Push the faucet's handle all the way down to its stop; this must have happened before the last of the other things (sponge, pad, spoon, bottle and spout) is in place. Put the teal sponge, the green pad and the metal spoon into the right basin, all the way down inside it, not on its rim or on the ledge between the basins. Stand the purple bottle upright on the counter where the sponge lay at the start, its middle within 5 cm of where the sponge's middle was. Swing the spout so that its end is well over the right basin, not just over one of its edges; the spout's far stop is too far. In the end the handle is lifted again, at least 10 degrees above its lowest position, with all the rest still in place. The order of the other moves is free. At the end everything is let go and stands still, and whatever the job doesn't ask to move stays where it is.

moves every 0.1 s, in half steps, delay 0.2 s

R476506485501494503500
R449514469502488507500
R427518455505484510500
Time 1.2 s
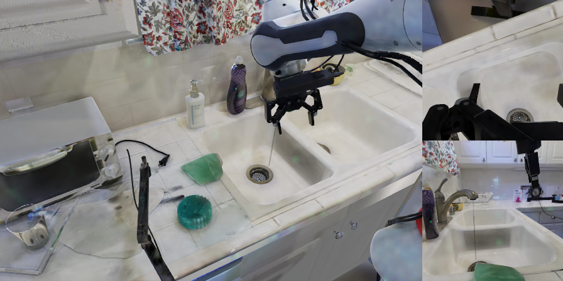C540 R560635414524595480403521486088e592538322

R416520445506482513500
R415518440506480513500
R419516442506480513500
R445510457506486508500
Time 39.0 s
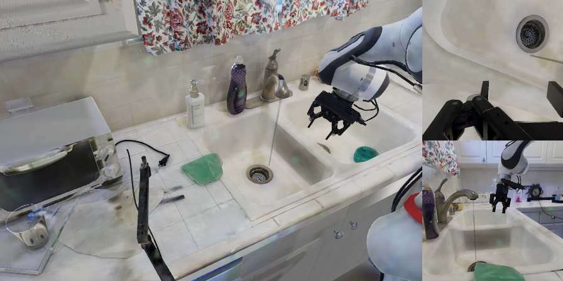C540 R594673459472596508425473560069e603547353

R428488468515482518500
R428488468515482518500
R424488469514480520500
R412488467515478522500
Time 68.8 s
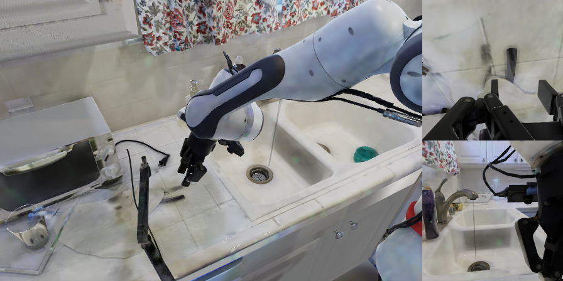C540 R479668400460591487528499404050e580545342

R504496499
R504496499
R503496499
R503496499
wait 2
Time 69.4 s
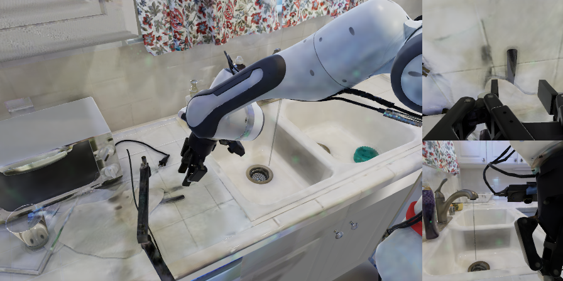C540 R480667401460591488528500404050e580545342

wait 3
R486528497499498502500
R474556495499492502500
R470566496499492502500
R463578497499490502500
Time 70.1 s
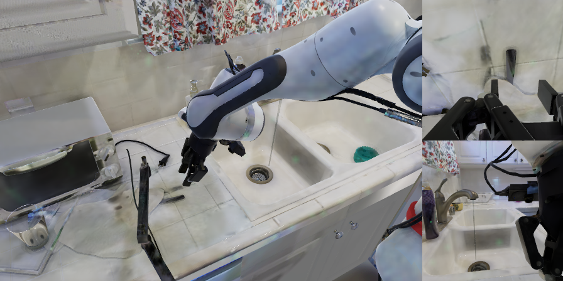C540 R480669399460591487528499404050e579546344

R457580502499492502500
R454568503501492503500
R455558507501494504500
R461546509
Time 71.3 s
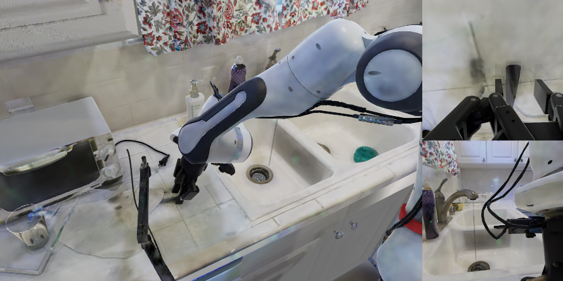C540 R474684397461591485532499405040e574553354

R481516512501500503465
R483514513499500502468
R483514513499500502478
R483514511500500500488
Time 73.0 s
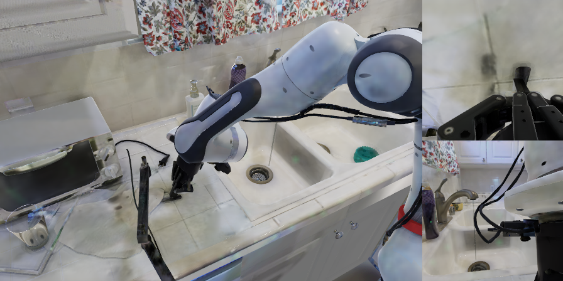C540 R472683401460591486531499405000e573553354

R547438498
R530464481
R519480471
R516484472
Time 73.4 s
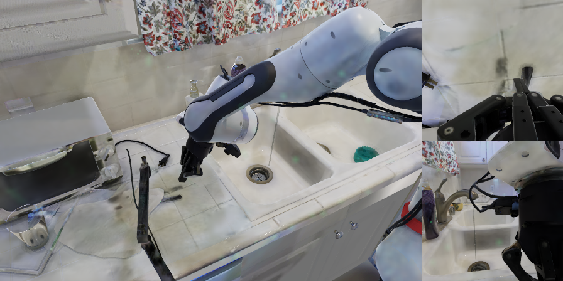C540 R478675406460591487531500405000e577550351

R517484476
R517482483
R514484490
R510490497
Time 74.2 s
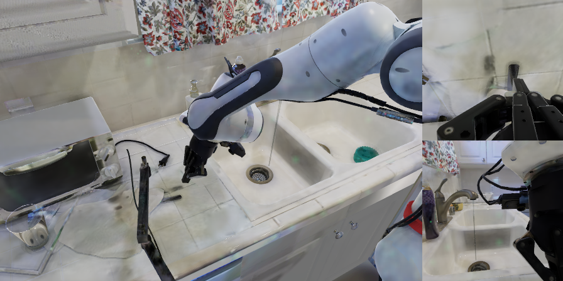C540 R481672402461591486532499405000e579547347

R495504502
R495504502
R495504502
R495504502
R495504502
R495502502
R494502504
R494500504
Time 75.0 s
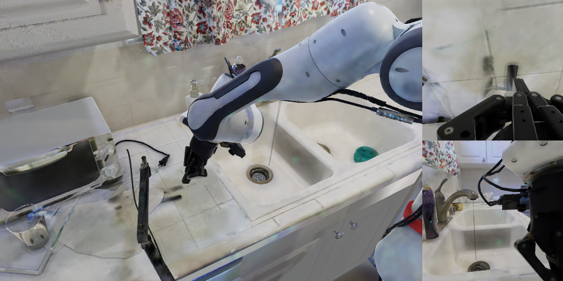C540 R481673402461591485532499405000e579547347

R494498504
R496498505
R496498505
hold
hold
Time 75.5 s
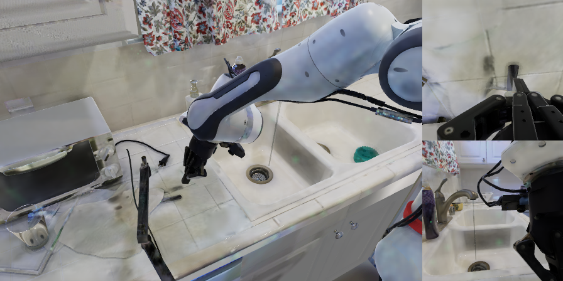C540 R481673402460591485532499405000e579547347

hold
hold
hold
R496504499502500501521
R492508497502500501521
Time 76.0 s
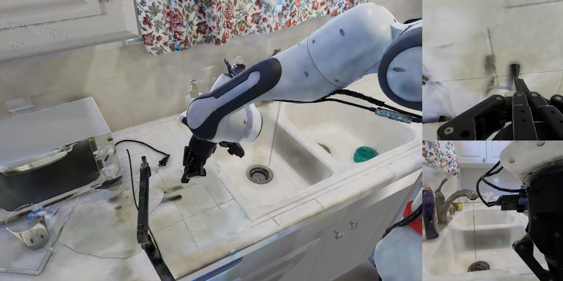C540 R480673403460591485532499405000e579547348

R489512494500500500518
R486514493500500500509
R484514492
R481514493
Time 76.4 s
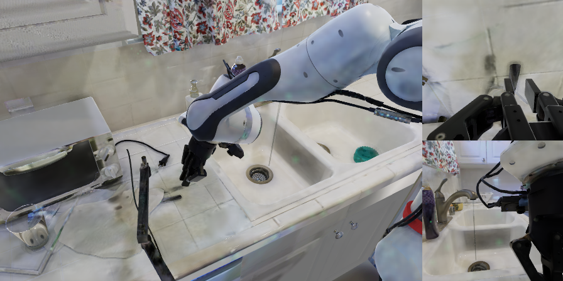C540 R480674402460590485532499405022e579548348

R480514495
R484512497
R486512497501500498520
R486512497501502498520
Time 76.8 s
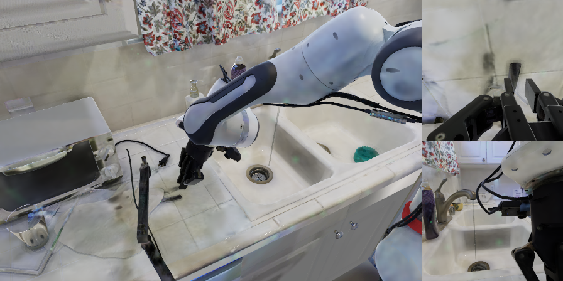C540 R477676401459590485533499405022e577549350

R486514497503502499517
R484514497503502499508
R484516497
R482516496
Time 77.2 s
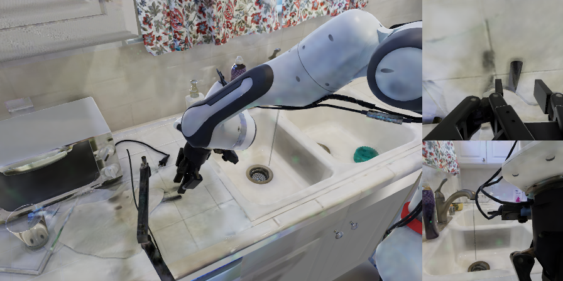C540 R475677400459590485533499406042e576550351

R484514497
R486516497
R488516498
R488518498
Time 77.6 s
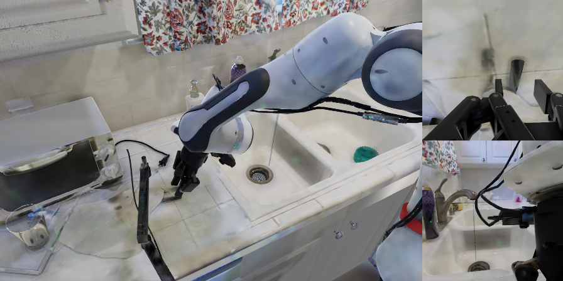C540 R473679399459590485533499406042e575551353

R489516500
R489516500
R491518501
R491518501
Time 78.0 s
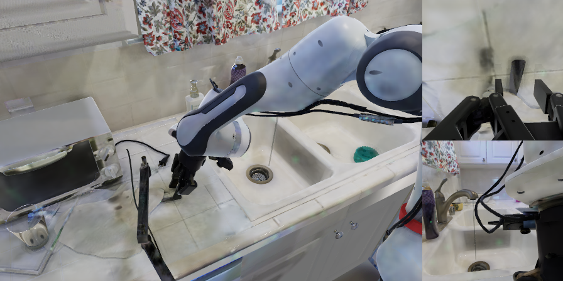C540 R472681399459590485533499406042e574553354

R493516502
R495516502501502496494
R494516504501502496494
R494516504
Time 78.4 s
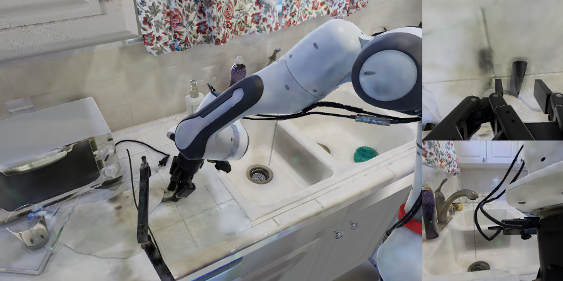C540 R470684398458590484533499406038e573554356

R494516504
R495514502
R495514502
R497512503
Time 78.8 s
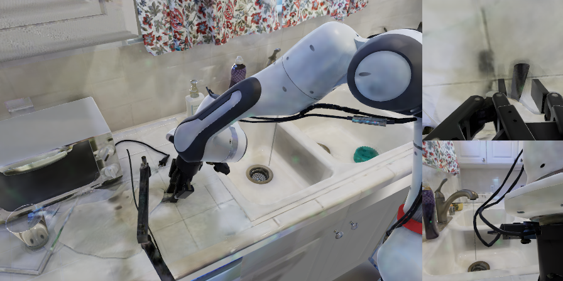C540 R470685398459590484533499406036e572555357

R499510504
R501510504
R501510504
R501510504
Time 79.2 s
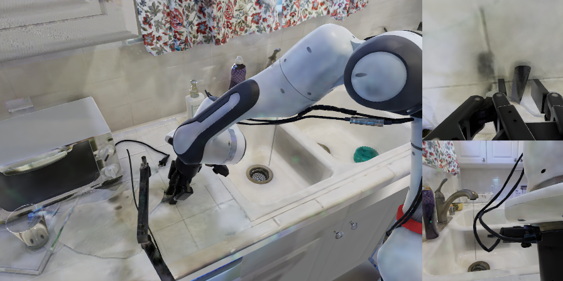C540 R469686398458590484533499406036e572556358

R501512504
R501514504
R503516503
R503518503
R503520503
R503522503
R503524503
R504524501
R504524501
R504524501
R504524501
R504524501
R504524501
R504524501
R504524501
R504524501502502494465
R504524501502502494465
R506522502502502494468e492508506
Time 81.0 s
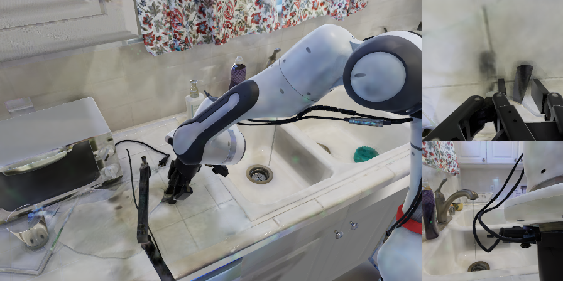C540 R469686398458590485533499406033e572556358

R500500500500500500500
R500500500500500500504
hold
hold
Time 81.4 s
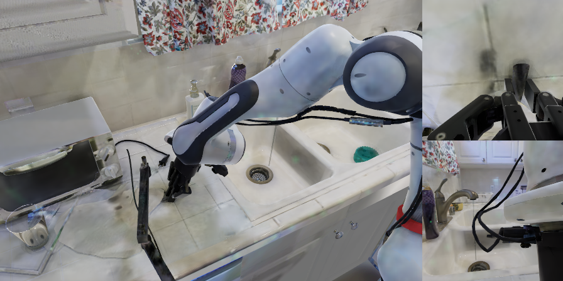C540 R469686398458589485533499406020e572556358

hold
hold
hold
hold
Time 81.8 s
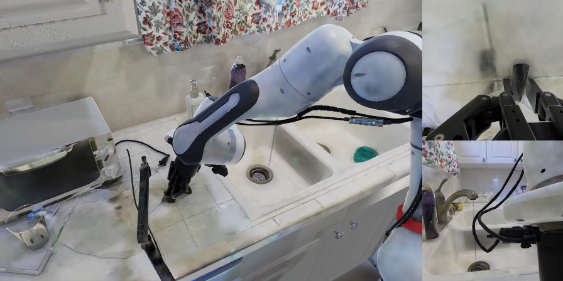C540 R468686398458589484533499405024e572556358

hold
hold
hold
R500500500500502500476
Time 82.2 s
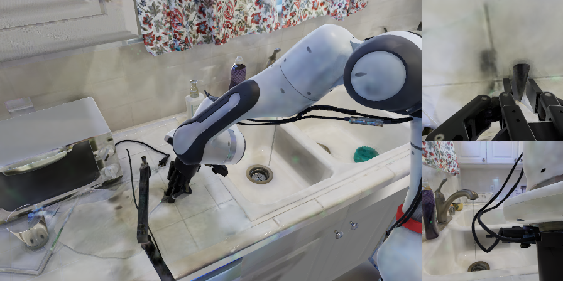C540 R468686398458589485533499406024e572556358

R500500500500502500476
R501500498500500500479
R503500499500500500480
R503500499500500500480
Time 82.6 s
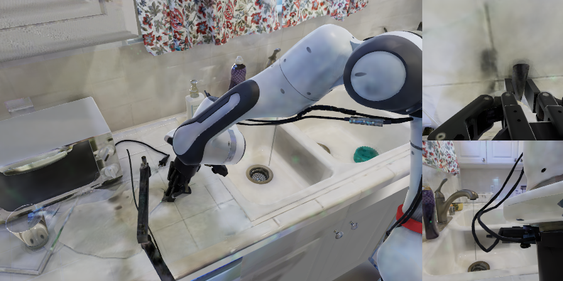C540 R468686398458589485533499406020e572556358

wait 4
R504488499
R508476501
R524454511
R543432517
R541440510
R535454502
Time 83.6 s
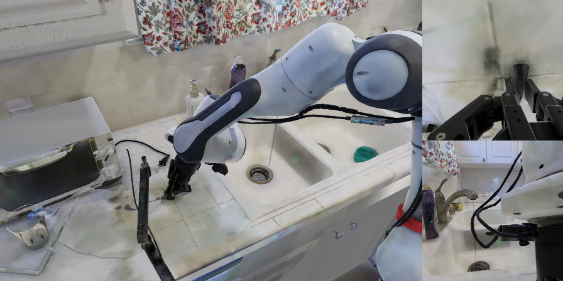C540 R470682401457589486532500405020e574555357

R523474489
R515486482
R510492482
R512490485
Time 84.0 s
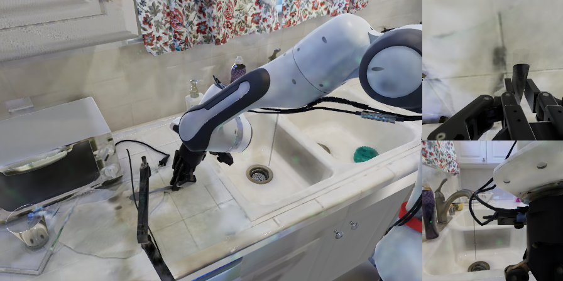C540 R472679403457589487532501405020e576552355

R510490491
R506490494
R505494498
R504498501
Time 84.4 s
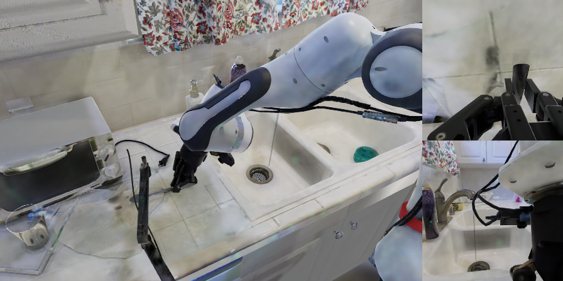C540 R473678401458589485533499405020e576551354

hold
R501504503
R499504502
hold
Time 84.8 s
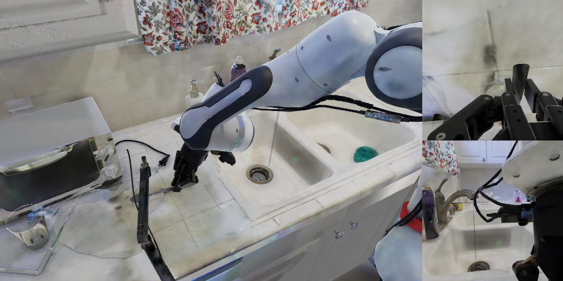C540 R474677400458589485533500406020e577551353

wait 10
R497500503
R497500503
R497500503
R497500503
R524498515500504500490
R552496527500506500490
R578494536500508500490
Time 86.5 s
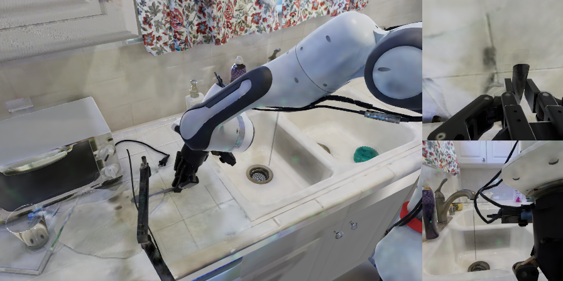C540 R474678401458589485532499405020e577551353

R577494527501508498490
R589492523501508496490
R594488516501508496490
R602486517501508496490
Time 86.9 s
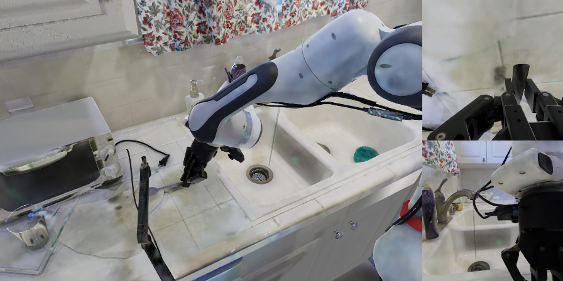C540 R482678408456589487528499404020e580550353

R590486511501506496490
R593486512501506496490
R595486513501506496490
R604488518501508496490
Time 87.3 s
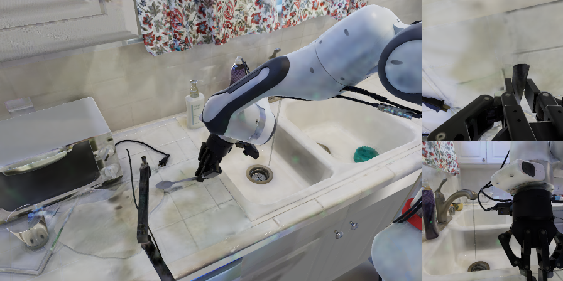C540 R494677413456589489523499403020e584547350

R589490512501506496490
R592490511499506496490
R593490512499508496490
R603490515499508496490
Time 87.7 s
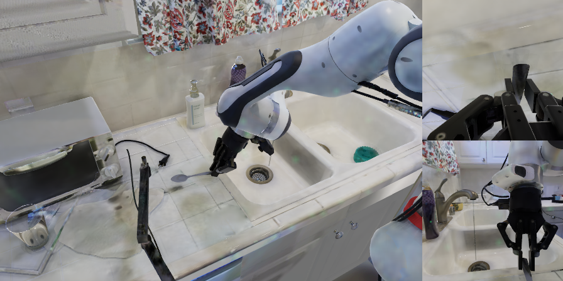C540 R506677417456589491519499402020e587546348

R588490510501506496490
R590490511501508498490
R592490511501508498490
R599490514499508497490
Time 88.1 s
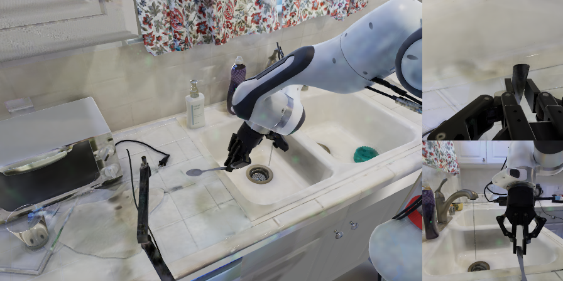C540 R516676422456590493515499401020e589544346

R586490509499506496490
R585490511499508497490
R587490512501508498490
R597490513499508497490
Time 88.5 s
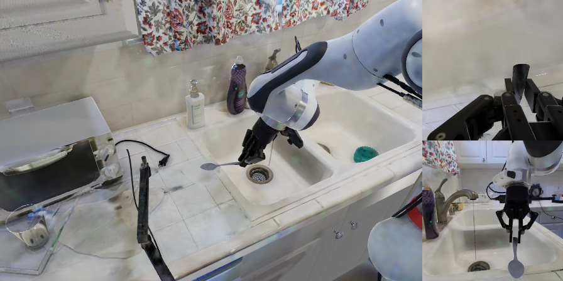C540 R529676427456590495510499401020e592544344

R582492508499506497490
R586492509499508497490
R588492510499508496490
R595492514499508496490
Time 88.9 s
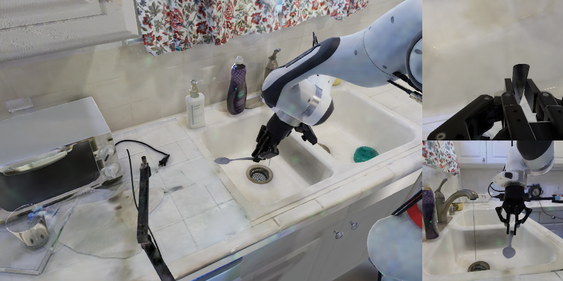C540 R540675432456590497505499400020e594543344

R580492507499506496490
R583492510499506496490
R586492514499506496490
R594492521499506496490
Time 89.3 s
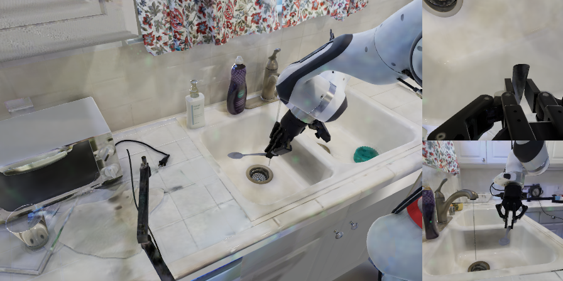C540 R551675436456590500500500400020e596543344

R579492515
R579492522497504497490
R580494526497506497490
R588496533497508497490
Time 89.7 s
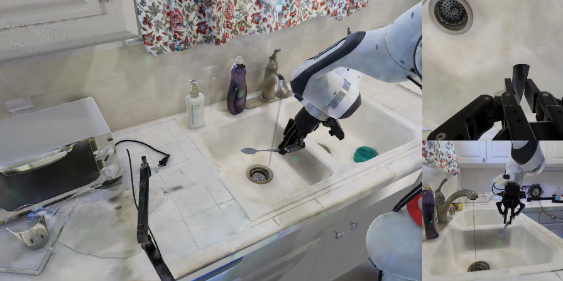C540 R562674439456590502496500400020e598543344

R571500527497506497490
R572502530496516499490
R575504535496526499490
R570504536496528499490
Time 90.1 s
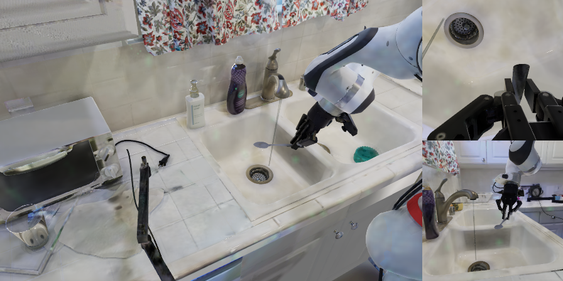C540 R573673444457590505490501400020e601543345

R576504544496536499490
R577504551498540499490
R572506549498538499490
R573506551498540499490
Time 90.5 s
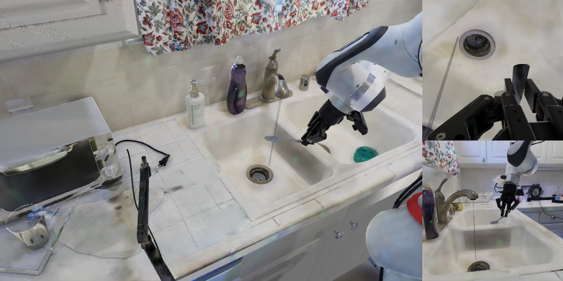C540 R583673450458590510476500403020e603544347

R575506556498544499490
R568506554500540500490
R571506557500542500490
R574506560499544502490
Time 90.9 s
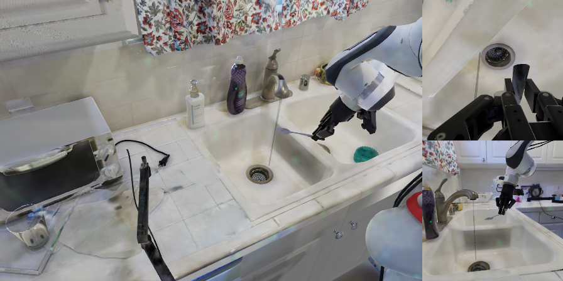C540 R595673458462591518456500410020e606546350

R569506556499540502490
R573506558499542502490
R576506561500544500490
R571506557500542500490
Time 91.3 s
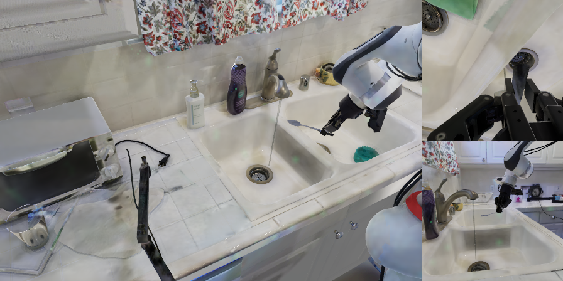C540 R604673464465591524442499419020e607547353

R572508560500542500490
R575512563500544500490
R567512556500540500490
R568520560500542500490
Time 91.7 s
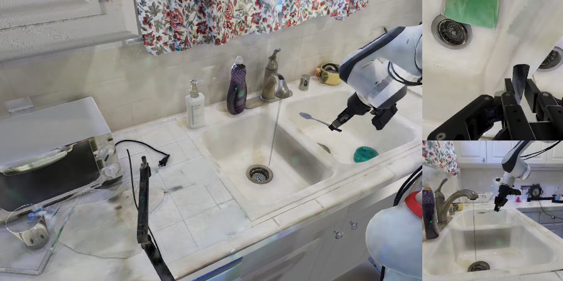C540 R615674472471590531426499432020e609550357

R569528563498544499490
R556528556498538499490
R554540557499532497490
R555550560499526497490
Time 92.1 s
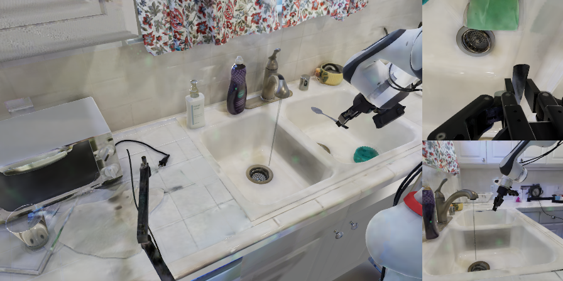C540 R624676479477590536414498448020e611554362

R559558566499524497490
R549548553499518497490
R545556554501516496490
R540562555501516496490
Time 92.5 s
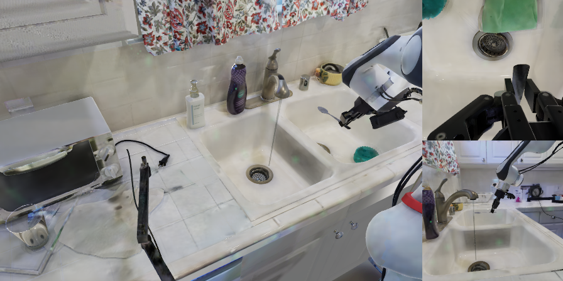C540 R631683486480590538409498458020e613560369

R541572559501516496490
R535562551501514498490e524562547
R536566553501514498490e523568549
R538570556501516498490
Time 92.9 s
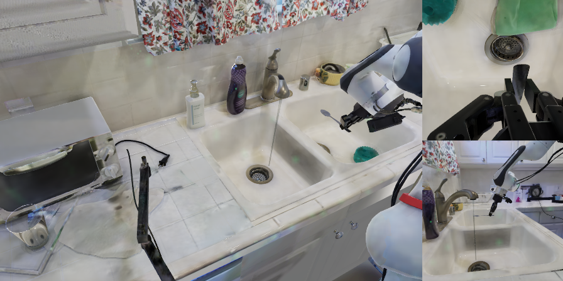C540 R635692492483591539407498463020e615568376

R541576559501518498490
R537562551501514498490
R538566554501514498490
R539570556503516497490
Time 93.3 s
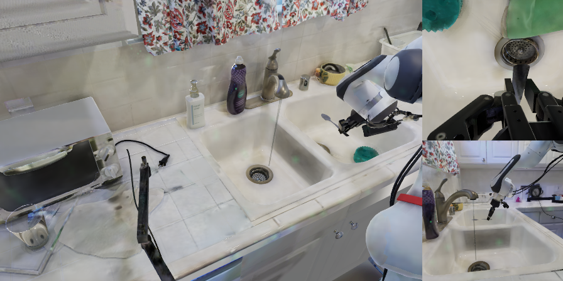C540 R639703498485591539405498469020e617578383

R542576562503518497490
R534564553503514497490
R533568552501514496490
R534572553501514496490
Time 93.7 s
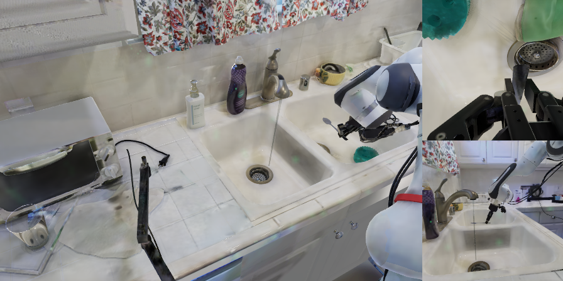C540 R643712503487591540403498474020e618587387

R530552542501512496490
R528554540503510499490
R527552537503506499490
R528552535503506499490
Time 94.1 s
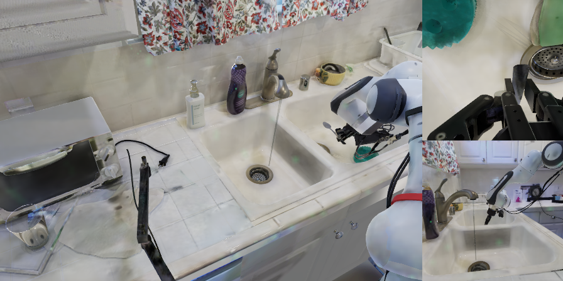C540 R645722508490591540402499478020e618599391

R527550531
R525546526
R520530520
R519524517
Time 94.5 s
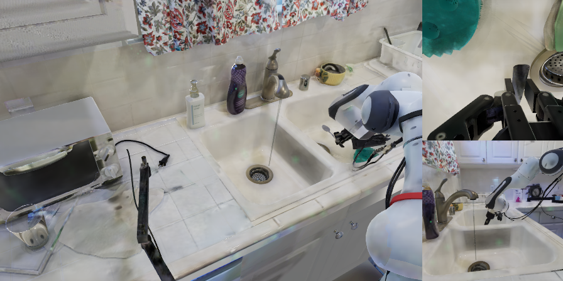C540 R646729511490591541402499479020e618606393

R518518515
R518518515
R519520513
R519522511
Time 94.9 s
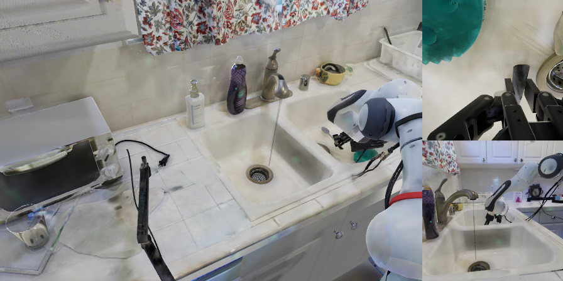C540 R647732512491590542402500479020e619611394

R519522511
R518516509
R516510508
R517504506
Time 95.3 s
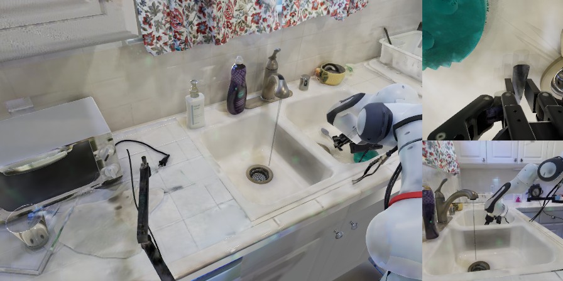C540 R647734513491590542402500479020e619614394

R515502505497504501520
R516500503497504501520
R516500503497504501520
R515502501500504500511
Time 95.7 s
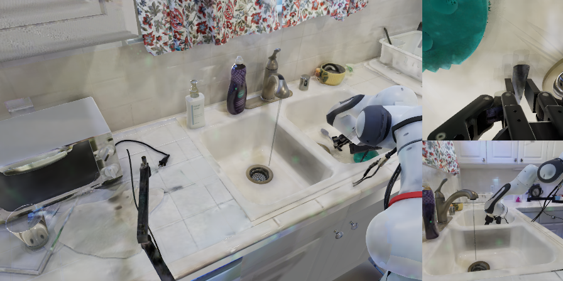C540 R648734514491590542402500479028e619616394

R511504500
R504504499
hold
hold
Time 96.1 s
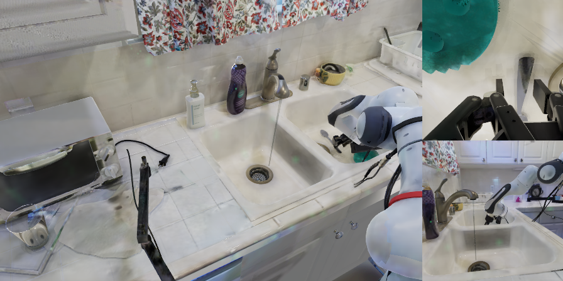C540 R650735514492591541402500481040e620616394

R497498503
R497498501
hold
hold
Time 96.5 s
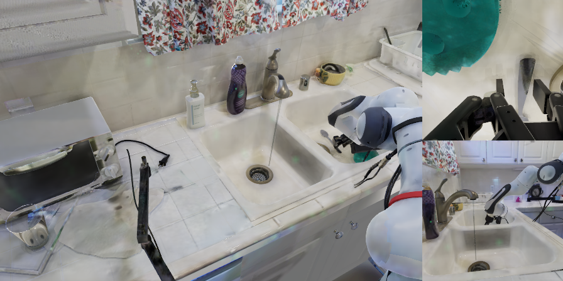C540 R649735514491591541402500481040e620617394

hold
hold
hold
hold
hold
